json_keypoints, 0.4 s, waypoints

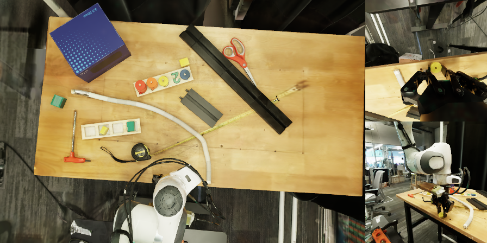R 405 -37 14, 1 0 -100, 9 100 0, 35. Camera 547 -51 1023, 6 1 -100, 12 -99 0
{"arm": {"points": [403.9, -36.7, 133.6, 401.9, -64.2, 13.6, 407.1, -9.0, 13.6]}}

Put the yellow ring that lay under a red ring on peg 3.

{"arm": {"points": [415.8, -33.3, 167.1, 415.2, -43.2, 47.1, 417.1, -23.3, 47.1]}}
